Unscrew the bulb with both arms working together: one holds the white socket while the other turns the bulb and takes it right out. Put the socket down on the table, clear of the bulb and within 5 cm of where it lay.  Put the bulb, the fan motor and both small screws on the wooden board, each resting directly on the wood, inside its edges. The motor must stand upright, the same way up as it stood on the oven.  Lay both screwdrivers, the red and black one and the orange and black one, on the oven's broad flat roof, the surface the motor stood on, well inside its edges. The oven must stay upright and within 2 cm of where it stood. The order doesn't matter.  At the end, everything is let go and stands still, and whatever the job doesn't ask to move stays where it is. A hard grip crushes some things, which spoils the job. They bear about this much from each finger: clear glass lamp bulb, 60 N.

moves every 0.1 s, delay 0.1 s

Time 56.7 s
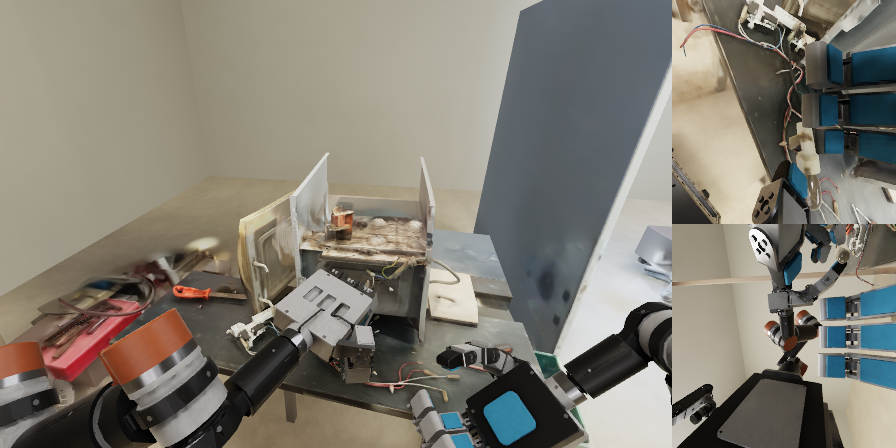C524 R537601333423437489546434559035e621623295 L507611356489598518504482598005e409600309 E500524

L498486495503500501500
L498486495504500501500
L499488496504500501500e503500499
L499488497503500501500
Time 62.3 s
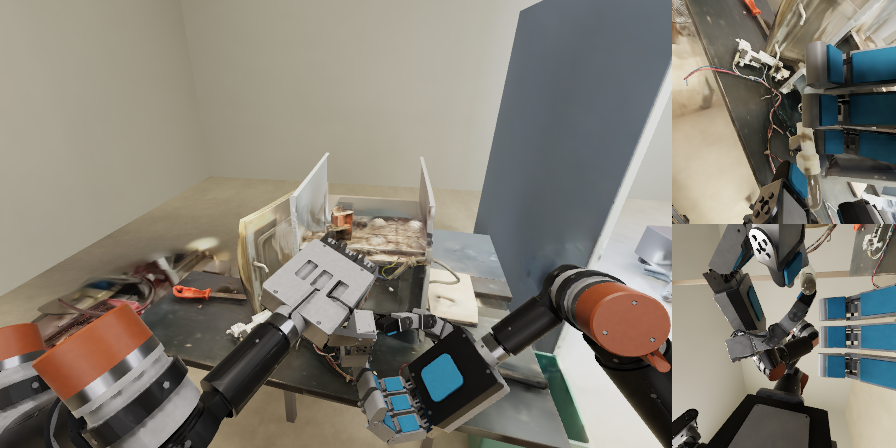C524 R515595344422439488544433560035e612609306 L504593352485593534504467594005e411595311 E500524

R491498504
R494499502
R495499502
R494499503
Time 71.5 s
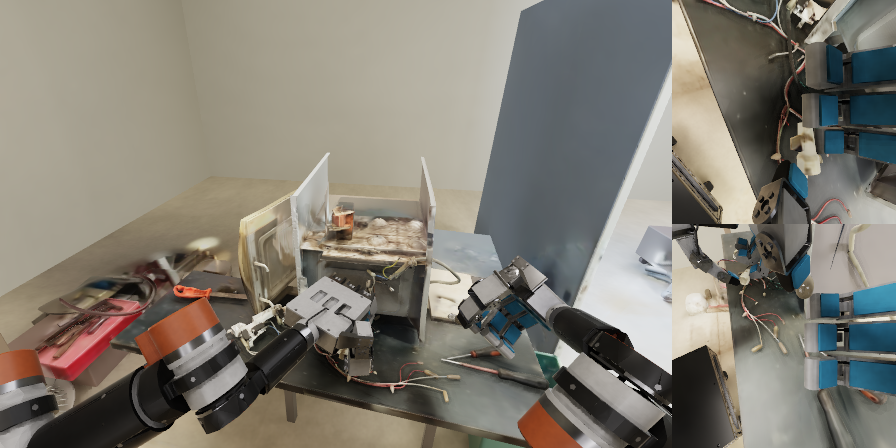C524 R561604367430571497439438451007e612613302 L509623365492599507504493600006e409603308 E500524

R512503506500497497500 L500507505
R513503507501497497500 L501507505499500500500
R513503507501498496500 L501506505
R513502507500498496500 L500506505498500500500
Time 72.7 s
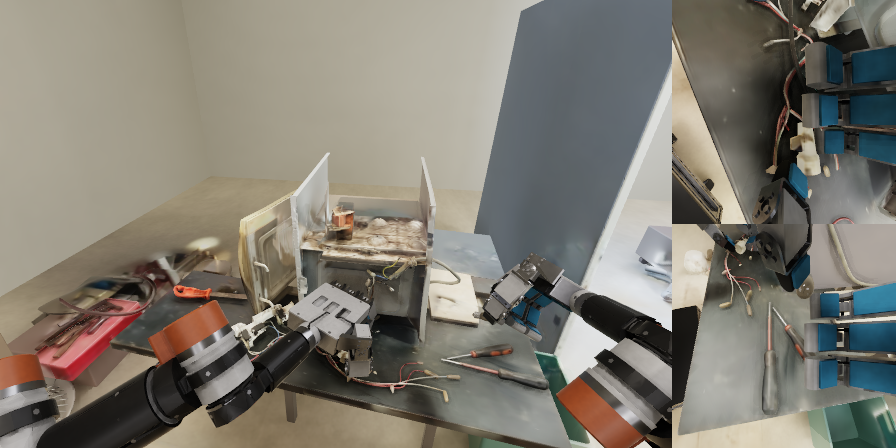C524 R576608374445583489440452436007e625618297 L509629368492600504504496600010e409604307 E500524

R513505506503491496500 L499501500500500500506
R511503505503494497500
R510504506504493496500 L500500500500500500512
R509504508505489495500e514506489 L500500499500500500512
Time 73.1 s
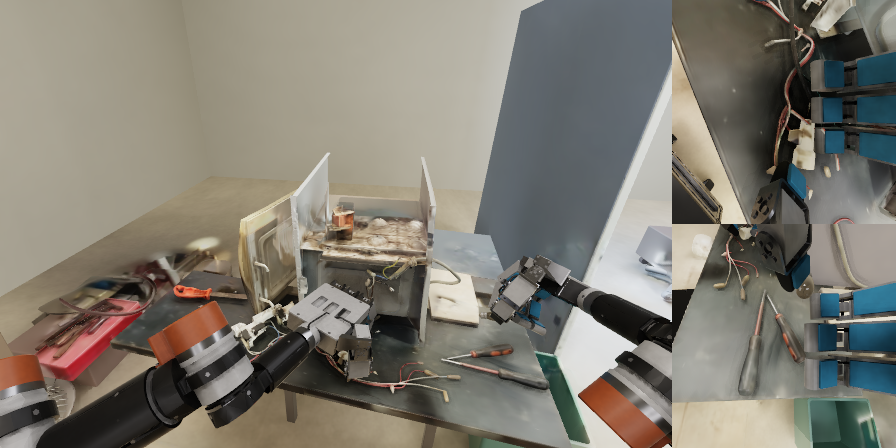C524 R580609376451586487446459426007e632620294 L509629368493600504504496600020e409604307 E500524

R511505508504490496500e512505490 L500500499500500500507
R508504510504491498500 L500501499500500500514
R506504512505490497500 L500501498500500500514
R506505512505490496500 L500500498500500500508
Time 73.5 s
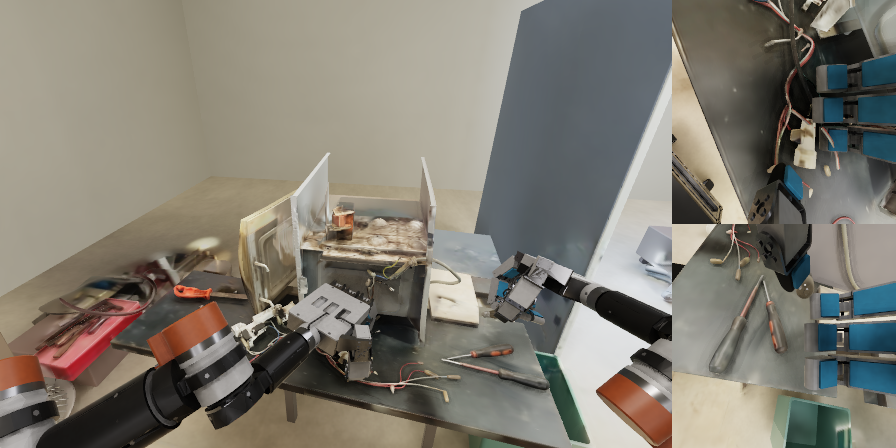C524 R583610380459590486457467416007e638622290 L509629368493600505504496600030e409604307 E500524

R504504513504491497500 L500500499500500500505
R502503514504493498500 L500501500499500500505
R501503514504493498500 L500501500499500500505
R500504513504492497500 L500501500500500500505
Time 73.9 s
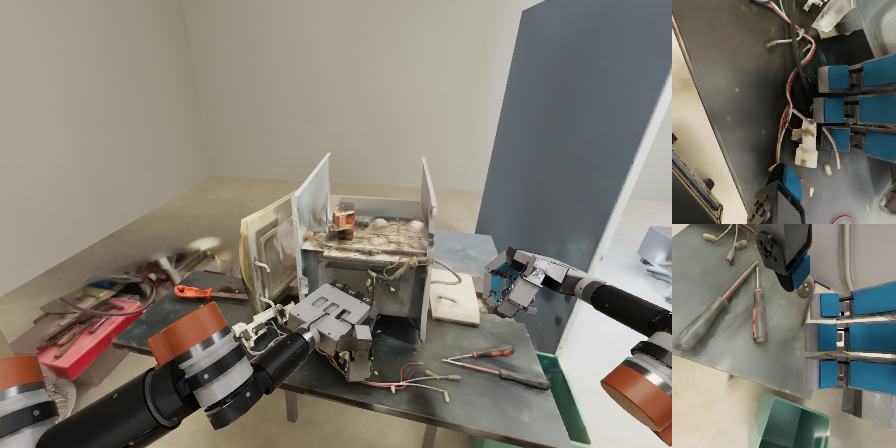C524 R584612386464593487468475409007e643620289 L510628368493600504504496600033e409604307 E500524

R501502508502496498500 L500501500500500500505
R500501508501497499500 L499498499500500500505
R498502512503495499500 L499495499
R498502514503495498500 L500493500
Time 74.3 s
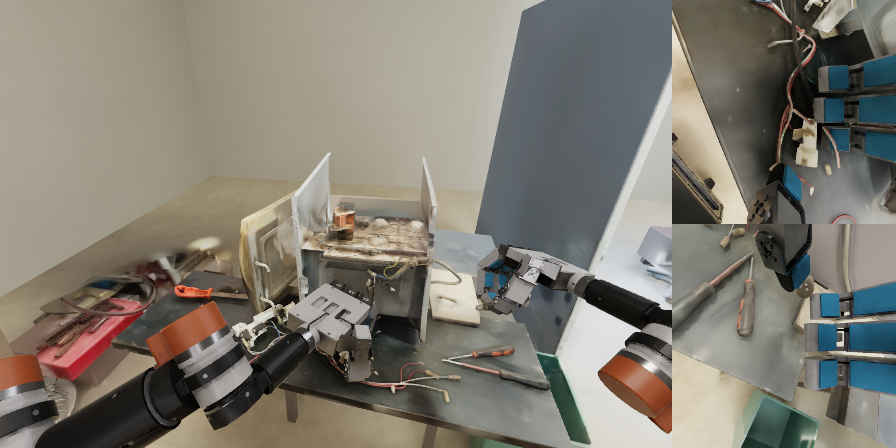C524 R583613390468594488475479405007e645617291 L509628367493600504504496600033e409604307 E500524

R498502513503495498500 L500492500
R497502514503495498500 L500493499
R498503513503496498500 L500493499
R498502513503496499500 L499494500
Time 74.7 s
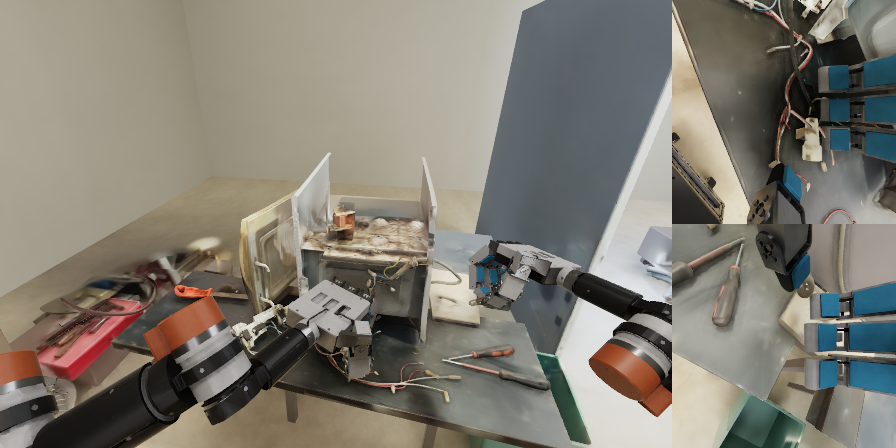C524 R582614396471595490482484403007e645614294 L509626367493600504504497600038e409603308 E500524

R497502513502496499500 L499494500
R497502513502496498500 L500494499
R497502513502496498500 L500494499
R497502514502497499500 L500494500
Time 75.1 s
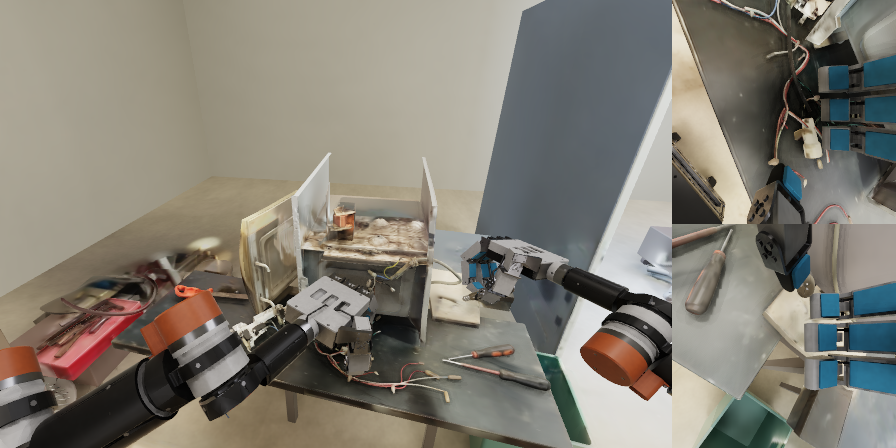C524 R580615401474596492488488401007e645609297 L509623367493600504504497600038e409602309 E500524

R497502514503497499500e498486509 L500494500
R496502513503496498500 L500494499
R497502512502497498500 L500495499
R499503512502498499500 L498495498
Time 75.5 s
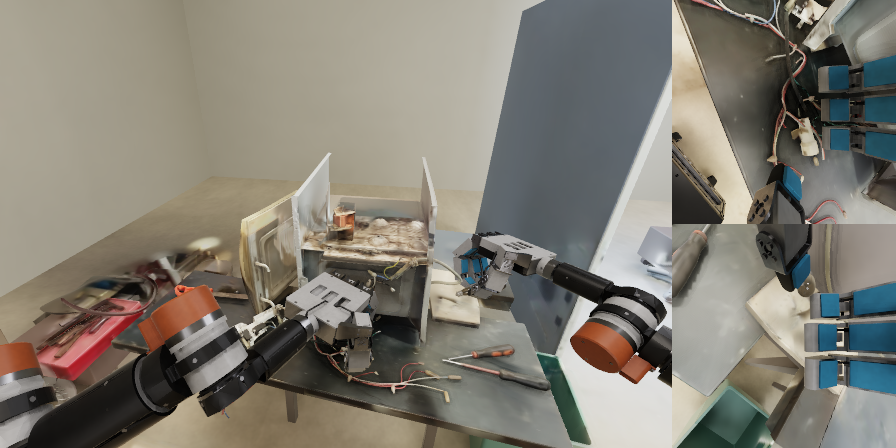C524 R579615406476597494493492401007e645602300 L509621366492600504504497600038e409601309 E500524

R498504513502498499500 L497494497
R499504513501498498500 L496493496e499499496
R499504513501498498500 L496493496e499499496
R498504513501497498500 L497493495
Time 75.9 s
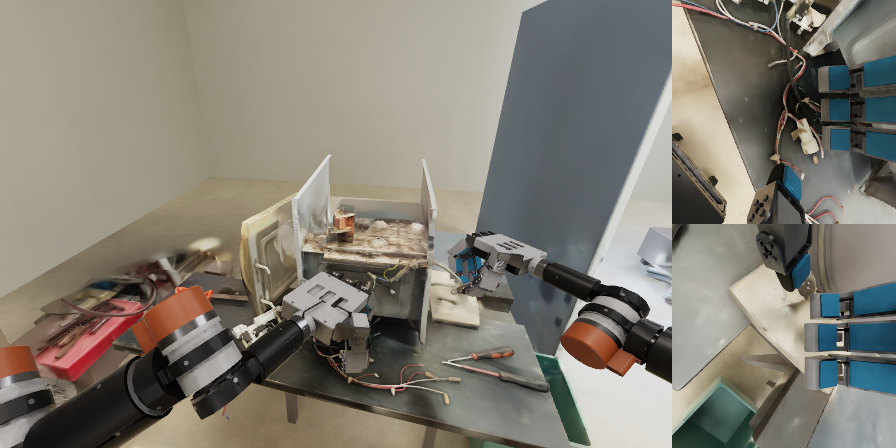C524 R578618412476597495496494400007e642596304 L508620365492600504504496600038e408602309 E500524

R498507514502497497500 L497493496
R498507514502498497500 L497493496
R496505512501498499500 L496493496
R498504507 L494493494
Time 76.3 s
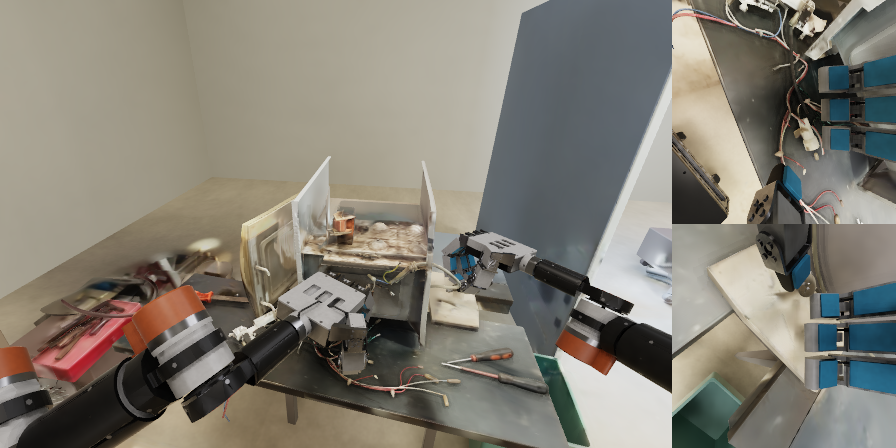C525 R577620414478598497500496400007e631596304 L506617359493600504505497600038e406601306 E500524

R499502502 L492492493
L491492493
L491492493
L491492492
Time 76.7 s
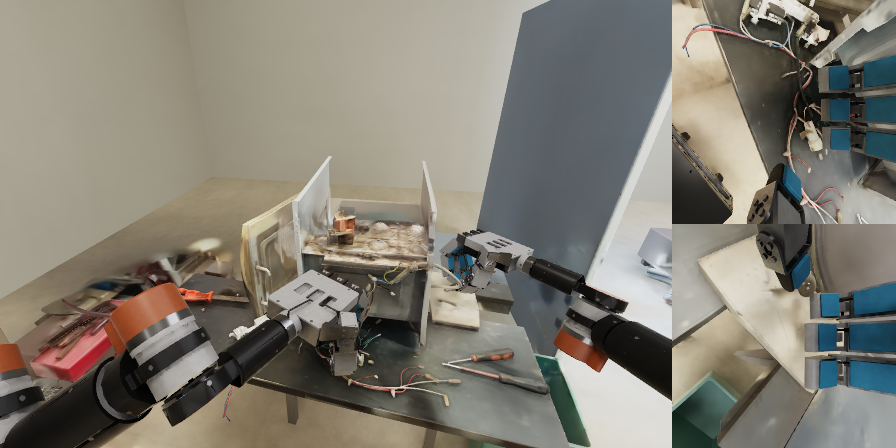C525 R576621416479598497500497400007e625596306 L503614356493600504505497600039e404601307 E500524

L491492492
L493493494
L491494497
L488495499
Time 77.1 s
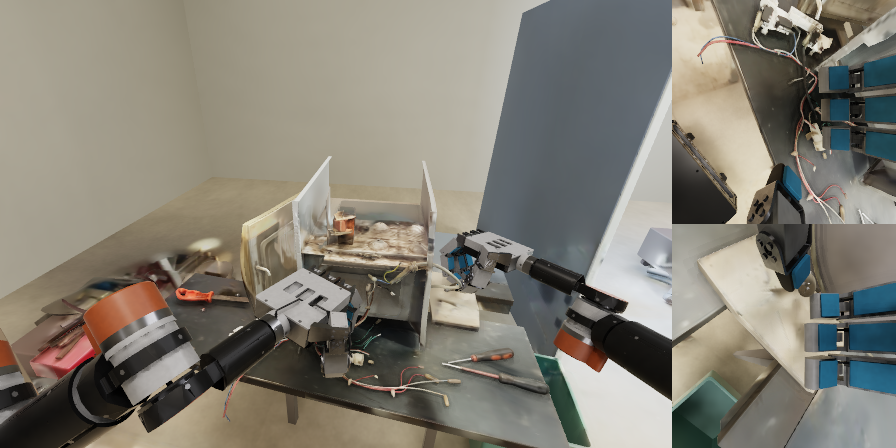C525 R576621416479598497500497400007e625596306 L499612353493600504505497600039e401600308 E500524

L486496499
L486495499
L487495499
L487495499
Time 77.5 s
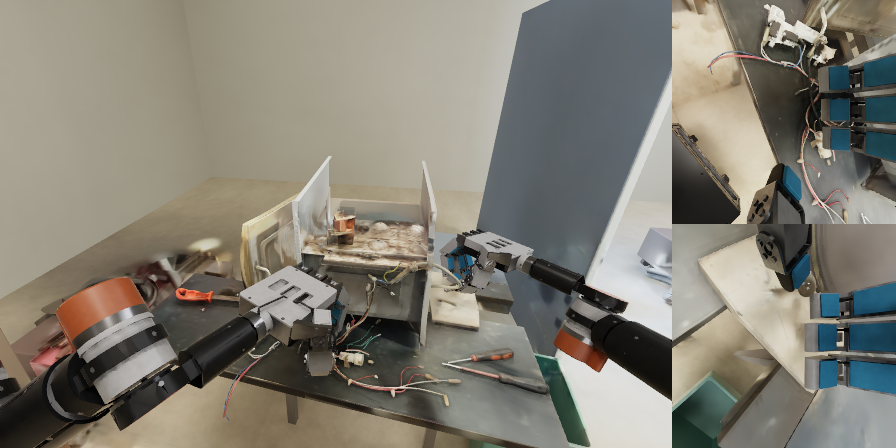C525 R576621416479598497500497400007e625596306 L493610353493600504505497600039e396599309 E500524

L490497500
L490497501501499501500
L487497502
L486497502
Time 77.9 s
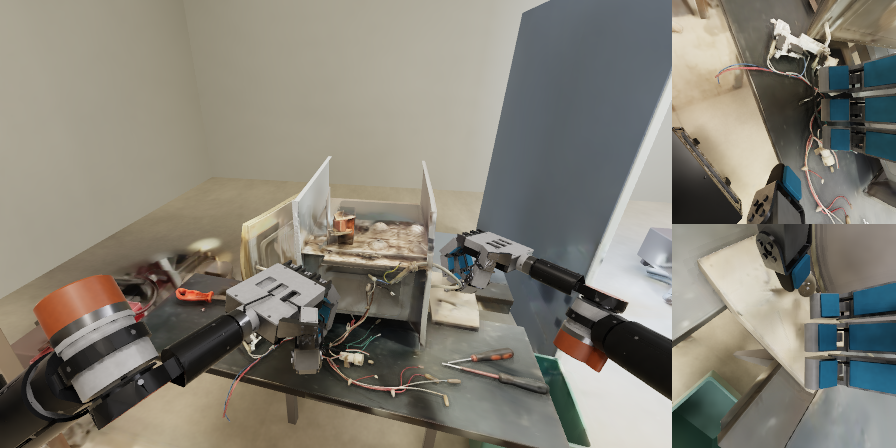C525 R576621416479598497500497400007e625596306 L489609353492600504504496600039e392599310 E500524

L486498502
L486498502
L487498502
L488497503
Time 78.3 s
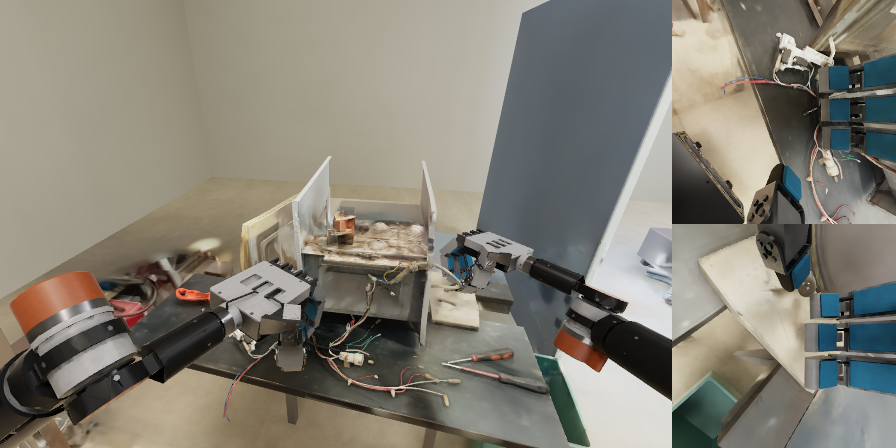C525 R576621416479598497500497400007e625596306 L483608353492600504504496600039e386598310 E500524

L491498502
L492498501
L491498501
L491498502
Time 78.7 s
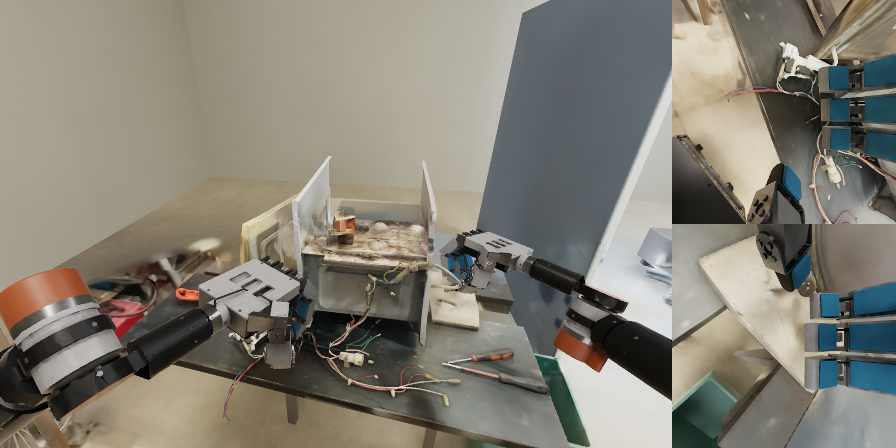C525 R576621416479598497500497400007e625596306 L479607354492600504504496600039e382597310 E500524

L492498502
L493498502501500501500
L493499501
L494499501e488483503
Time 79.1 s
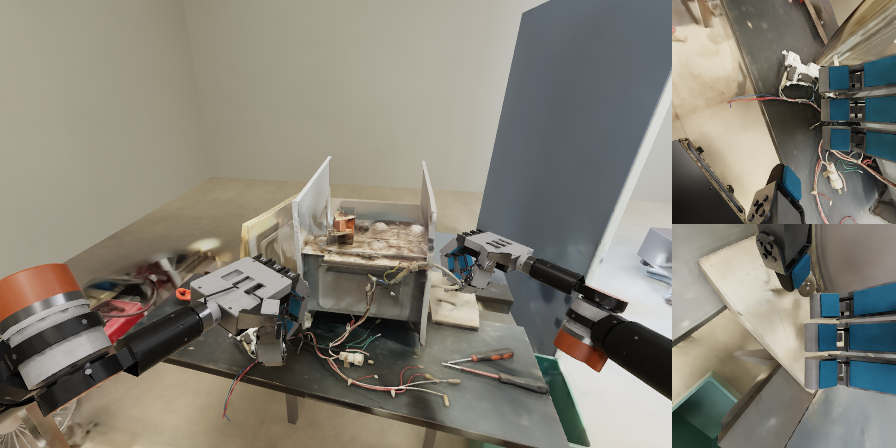C525 R576621416479598497500497400007e625596306 L476607355491600505504496600039e378593311 E500524

L494498502
L495498501
L496499500
Re495502500 L496499501
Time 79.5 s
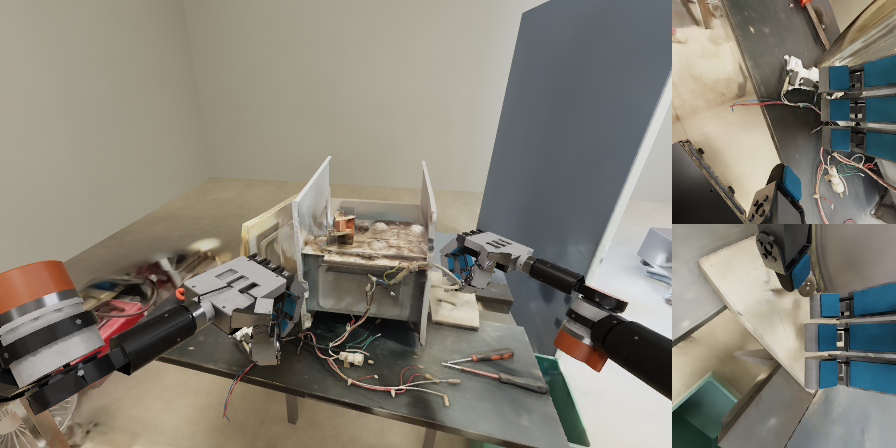C525 R576621416479598497500497400007e625596306 L474607355491599505504495600039e374588312 E500524

Re495502500 L496499501
L497499500
L497499501
L497499501
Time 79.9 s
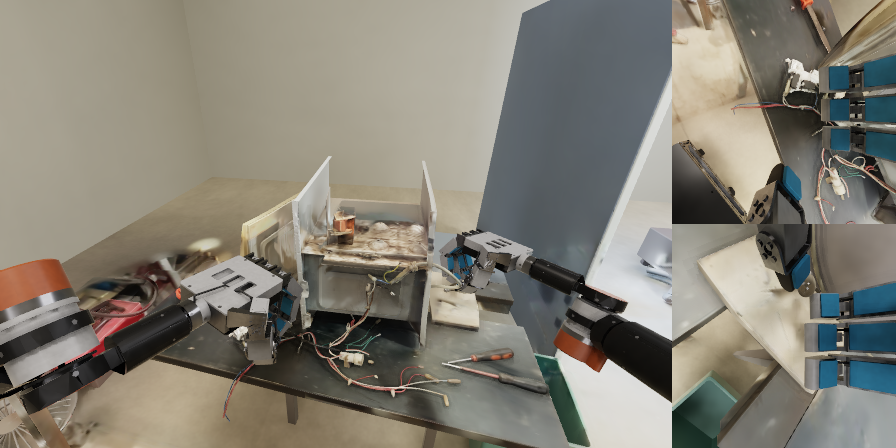C525 R576621415479598497500497400007e624597306 L472607355491599505504495600039e372585312 E500524

L497499500
L498499500
L498499501
L498499501
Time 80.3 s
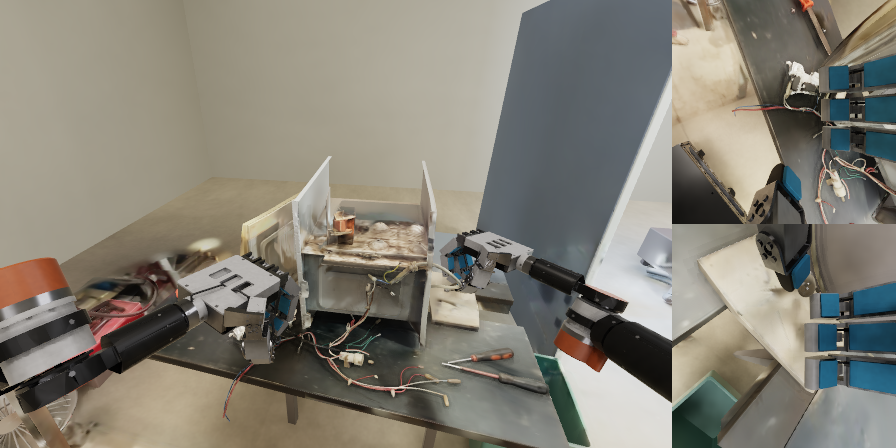C525 R576621416479598497500497400007e624597306 L471606355491599505504495600039e371583312 E500524

L497499500
L497499500e495490500
L497498501
L498499501
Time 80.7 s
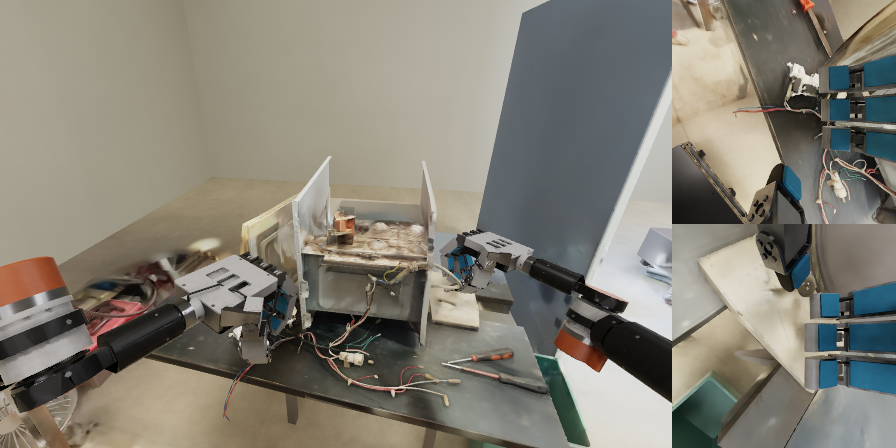C525 R576621416479598497500497400007e623597306 L470606355491599505504495600039e369581312 E500524

L498499501
hold
hold
hold
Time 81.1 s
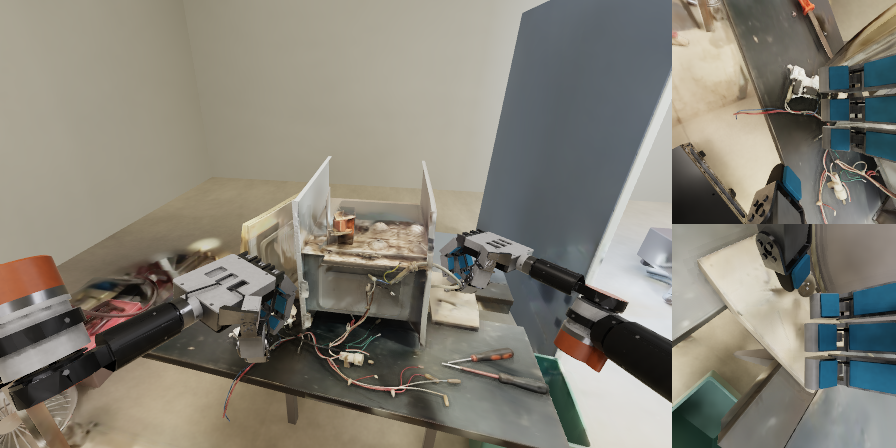C525 R576621416479598497500497400007e623597306 L469606356491599505504495600039e368581312 E500524

hold
R502505500
R505510500
R504507500
R502506501
R502508501
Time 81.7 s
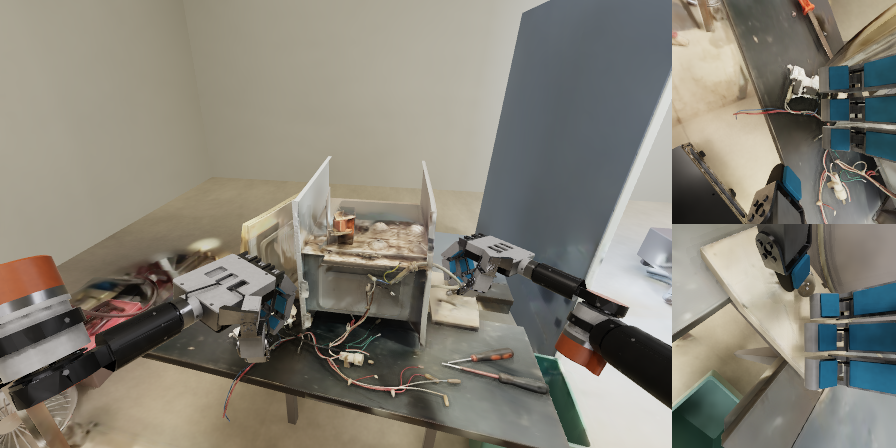C525 R578624416479598497500497400007e621598306 L469606356491599505504495600039e368581312 E500524

R501508500
R501509500
R500503497500500500508
R500499495500500500508 L500498499
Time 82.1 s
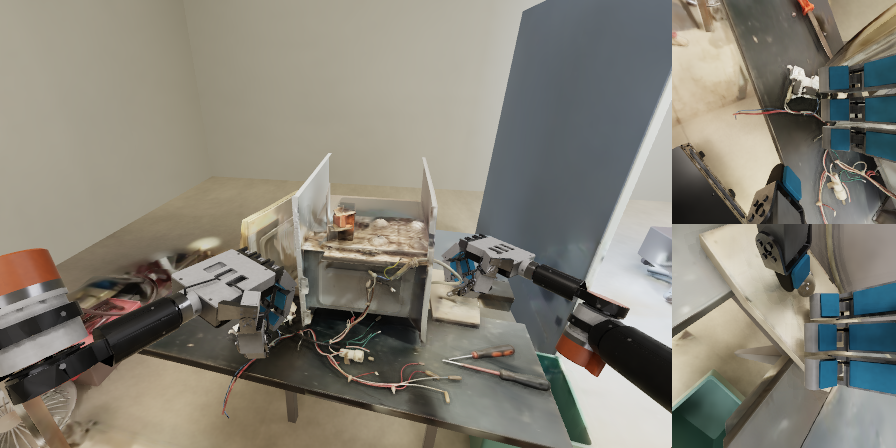C524 R578626419479598497500497400008e619598310 L470605359491599505504495600039e369580315 E500524

R500495496500500500509 L500496499
R502497498500500500507e501495498 Le499492499
R501498499500500500511e492493500 Le499494499
R498496499500500501509
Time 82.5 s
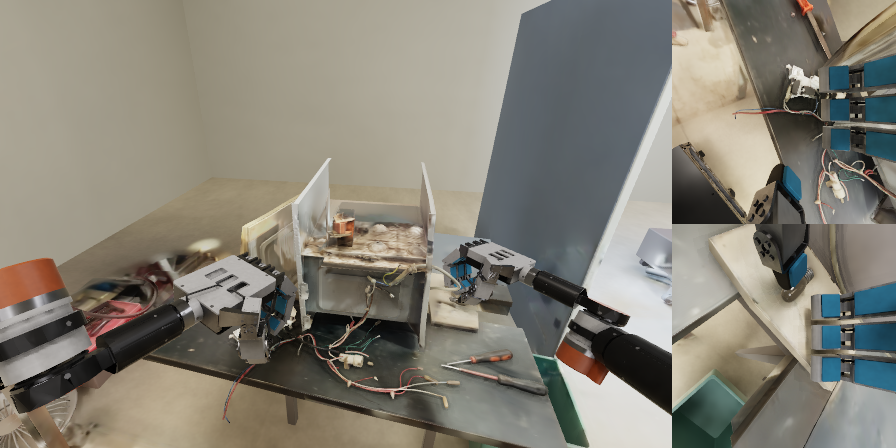C525 R579627414480598497500497400019e623600304 L470607356491599505504495600039e368580312 E500524

R500498500500500501505 L500503500
L500503500
L500502500
hold
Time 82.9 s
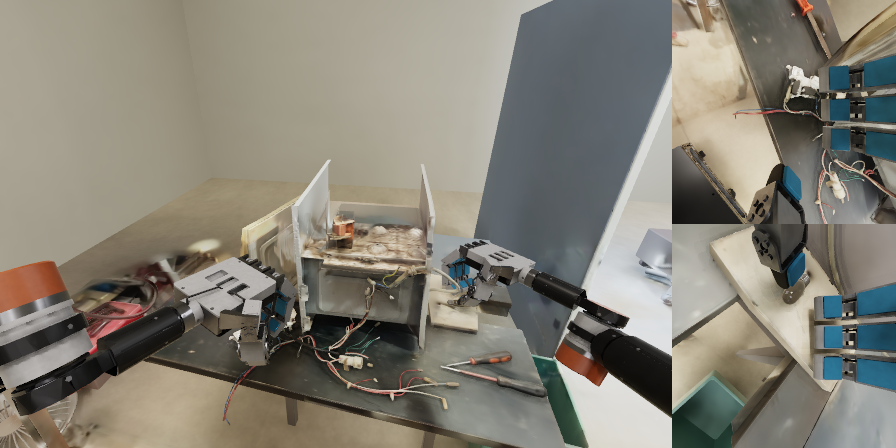C525 R579628414479598497500497400024e622601304 L469608356491599505504495600039e368581312 E500524

R500498500500500500506
R500497500500500500506
R500497500500500500509
R500497500500500500507
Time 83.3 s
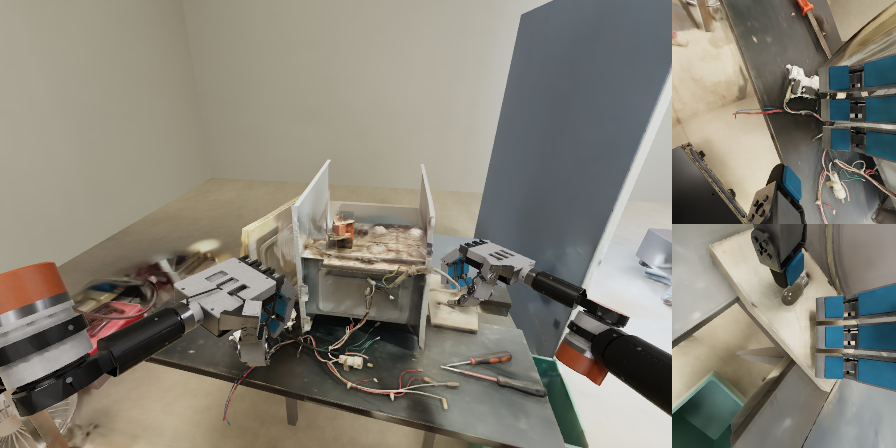C525 R578627414479598497500497400030e623600304 L469608356491599505504495600039e368581312 E500524

R500492500
R500487500
R501487500
R501487500
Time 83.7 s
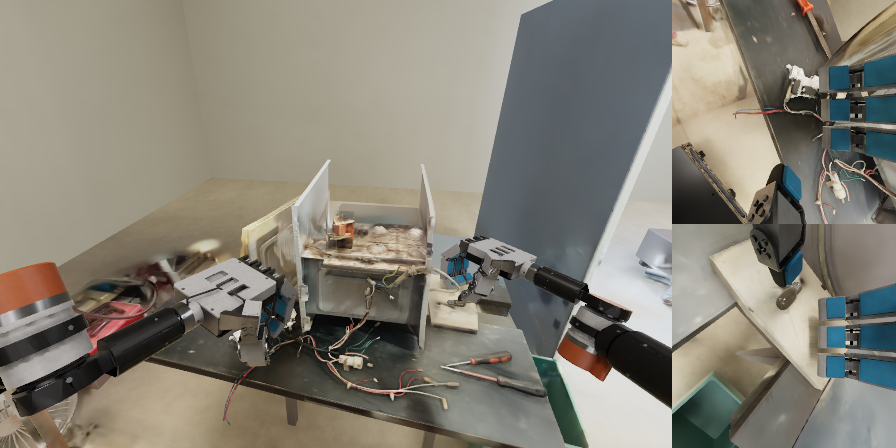C525 R578624414479598497500497400034e626600304 L469608356491599505504495600039e368581312 E500524

R500486500
R500487500
R501493500
hold
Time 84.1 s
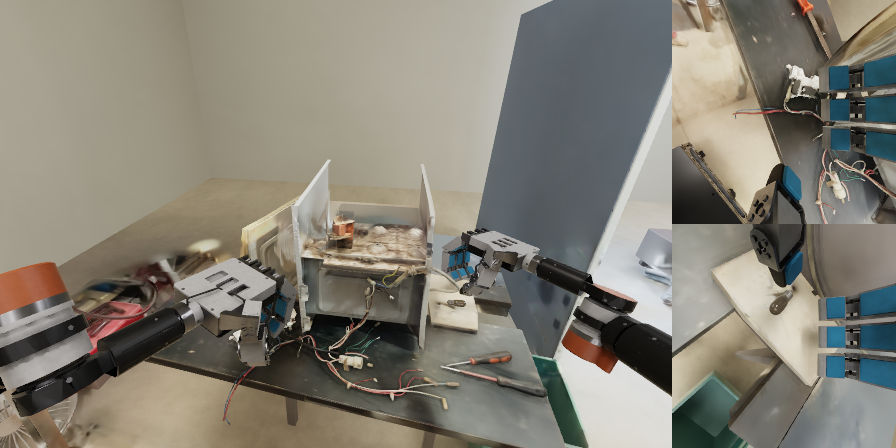C525 R578619414479598497500497400034e629598304 L469608356491599505504495600039e368581312 E500524

hold
hold
R500498495502502499506
R500497489504505499506
R501497485504506500500
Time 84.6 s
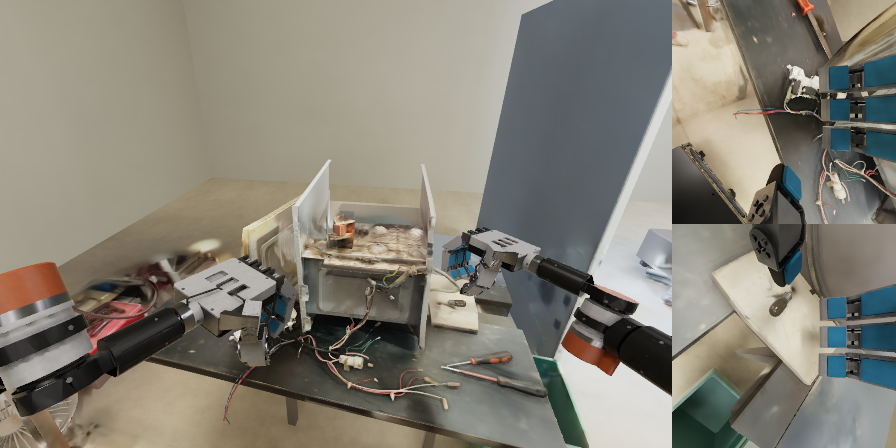C525 R578618413480598500498499400037e632600302 L469608356491599505504495600039e368581312 E500524

R501497485503506500500
R501498488502504500500
R500499488503506499507
R499499486505508498507
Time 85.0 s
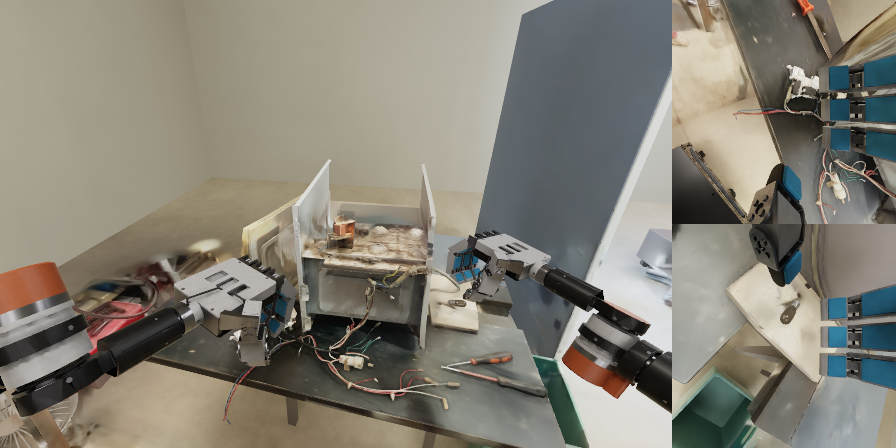C525 R579617407482598506489504401040e638609295 L469608356491599505504495600039e368581312 E500524

R497499485505508499500
R498500489503506499500
R497500489502506499506
R498499487503508498506
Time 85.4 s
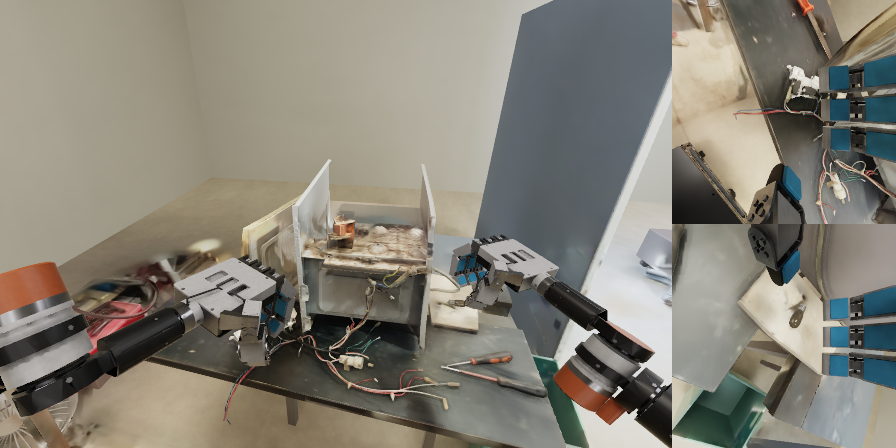C525 R578617402486598514478511403045e635620289 L469608356491599505504495600039e368581312 E500524

R497499485504508498500
R498500488503506499500
R498501489502506499506
R498500487503507498506
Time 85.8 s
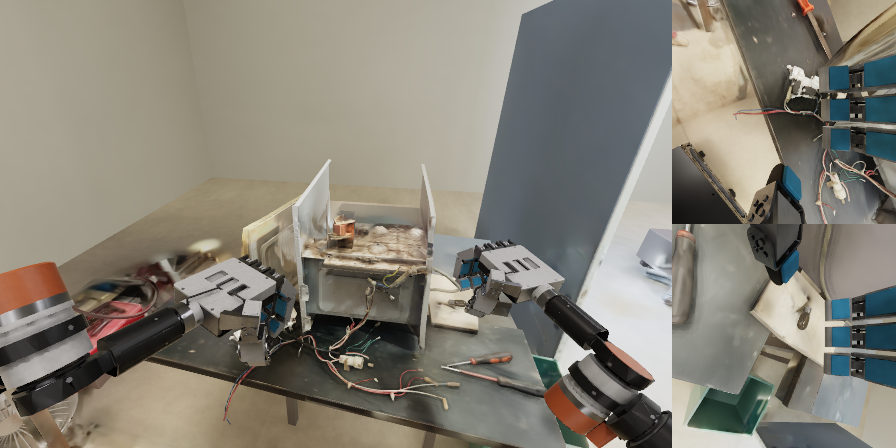C525 R578617397491597520468516407049e629627283 L469608356491599505504495600039e368581312 E500524

R497500485503507498500
R497500485502507498500e490509489
R498500491501504499500e496503495
R498500492501504499507
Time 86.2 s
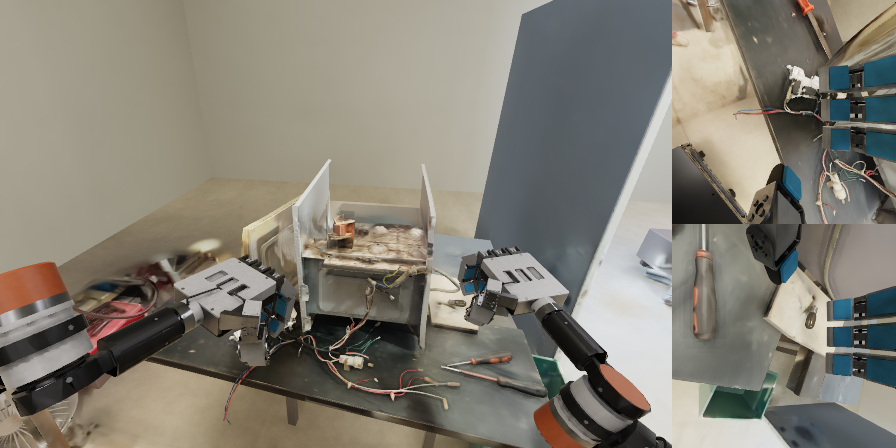C525 R577617391496597525459521411052e623632278 L469608356491599505504495600039e368581312 E500524

R498499488501506498507
R497500486501505498500
R497500486501505498500
R497500486500506498500
